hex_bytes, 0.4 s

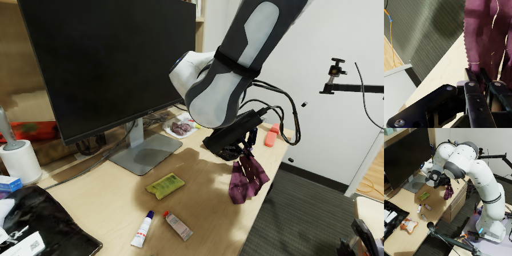R 190 328 476, 64 77 8, -76 64 -7, 9. Camera 421, 2 46 89, 100 -5 0

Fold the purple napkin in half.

7FB7FD801800800800FFF
